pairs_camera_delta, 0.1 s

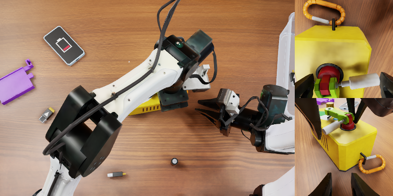R 142 24 886, -90 -26 36, 38 -88 30, 21. L 50 -13 877, -4 26 97, 23 94 -24, 70. Camera 906, 1 -31 -95

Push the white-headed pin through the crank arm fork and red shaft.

R: position x=+0 y=+0 z=+0 grip=-1 | L: position x=+3 y=-2 z=-10 rotation rx=+1.4 ry=+1.2 rz=+1.3
